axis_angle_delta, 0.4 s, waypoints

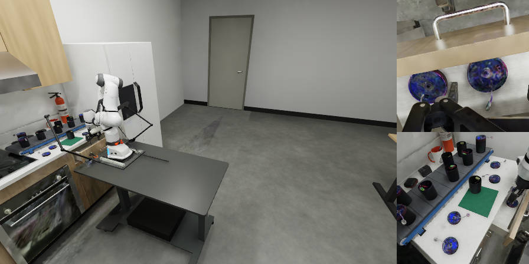R 330 -62 127, 5 -1 -100, 17 99 0, 83. Camera -1264 1089 1081, 33 -83 -45, -93 -37 0

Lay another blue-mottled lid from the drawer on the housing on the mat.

position: 0.0 0.1 -4.7; rotation: 0.27 -0.84 -0.47 0.3; gripper: 8.3
